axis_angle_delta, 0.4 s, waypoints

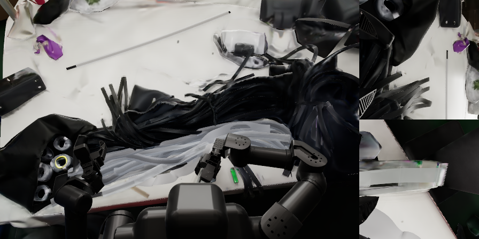R 255 -95 61, -29 17 -94, 48 88 2, 55. L 395 432 179, 80 27 -54, 33 -95 0, 75. Camera 43 50 1207, 42 -3 -91, -4 -100 1

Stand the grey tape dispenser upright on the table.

right position: -1.6 5.8 0.8; rotation: 0.07 -0.02 -1.00 21.2; gripper: 1.4
left position: 1.1 -6.9 0.5; rotation: 0.03 0.02 -1.00 21.3; gripper: 6.3
